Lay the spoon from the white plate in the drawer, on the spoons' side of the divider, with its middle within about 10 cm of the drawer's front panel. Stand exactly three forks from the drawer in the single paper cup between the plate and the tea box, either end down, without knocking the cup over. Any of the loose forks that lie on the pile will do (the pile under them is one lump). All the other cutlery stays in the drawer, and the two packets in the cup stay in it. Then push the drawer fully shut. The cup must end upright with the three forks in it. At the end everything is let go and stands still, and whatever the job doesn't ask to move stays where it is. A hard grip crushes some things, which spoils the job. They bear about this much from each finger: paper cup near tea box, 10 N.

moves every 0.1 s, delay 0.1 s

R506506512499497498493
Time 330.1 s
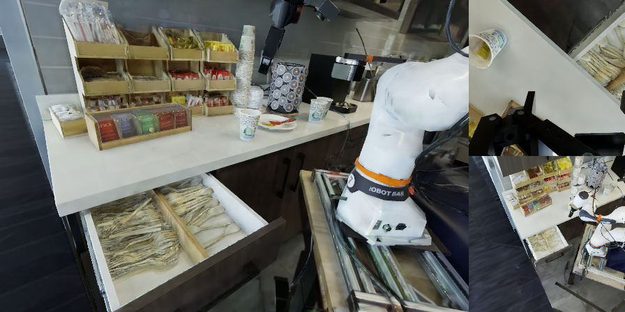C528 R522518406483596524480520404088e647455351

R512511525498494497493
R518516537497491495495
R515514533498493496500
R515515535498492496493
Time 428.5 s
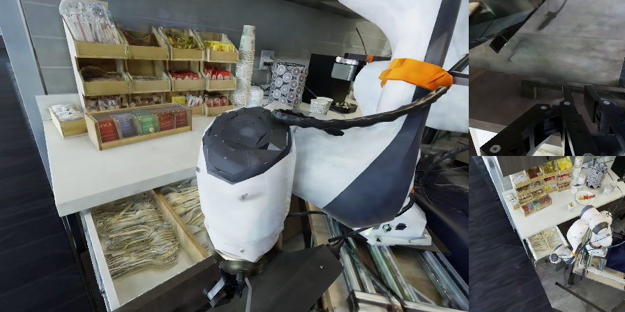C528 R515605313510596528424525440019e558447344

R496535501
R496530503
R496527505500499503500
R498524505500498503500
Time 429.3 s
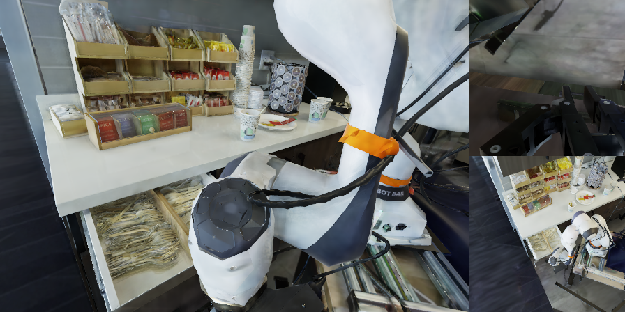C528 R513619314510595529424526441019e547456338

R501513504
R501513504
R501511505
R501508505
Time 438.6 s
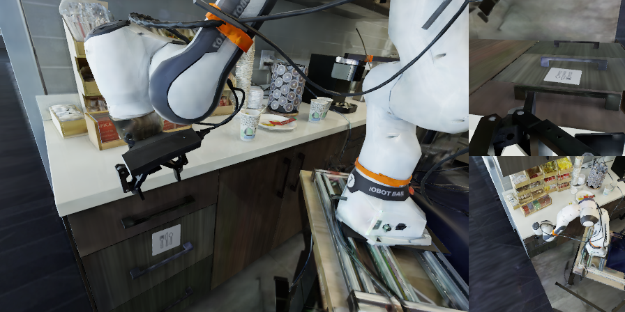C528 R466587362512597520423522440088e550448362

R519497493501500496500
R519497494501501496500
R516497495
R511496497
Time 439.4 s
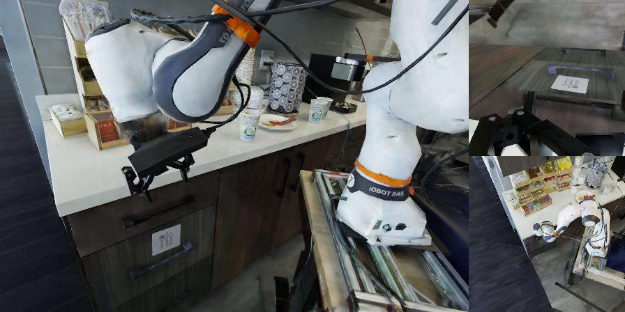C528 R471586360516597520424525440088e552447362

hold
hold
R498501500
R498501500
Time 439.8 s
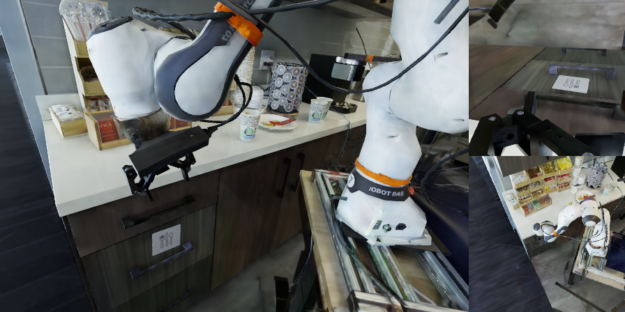C528 R471586360516597520424525441088e553447362

R498501500
R498501500
R498501500
R498501500
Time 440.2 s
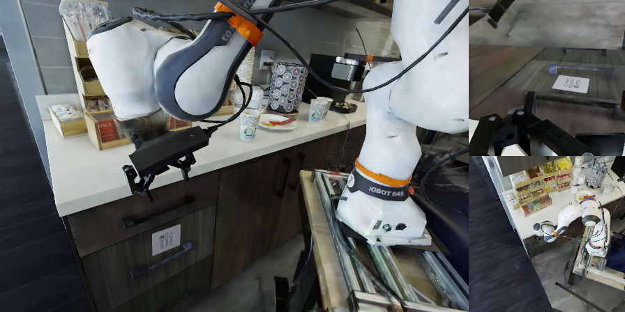C528 R471586360516597520424525441088e553447362

R498501500
R498501500
R498501500
R498501500
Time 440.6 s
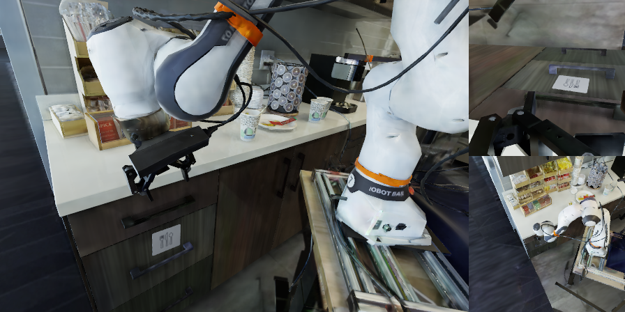C528 R471586360516597520424525441088e553447362

R498501500
R498501500
R498501500
R498501500
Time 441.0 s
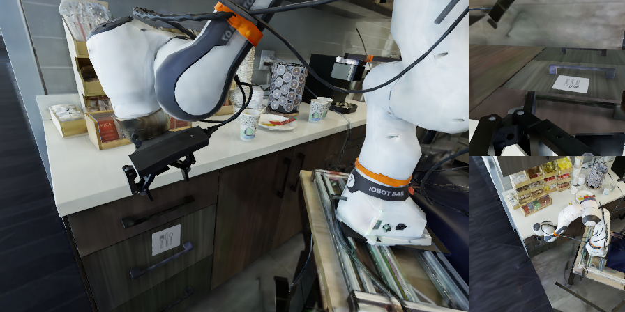C528 R471586360516597520424525441088e553447362

R498501500
R498501500
R499502500
done
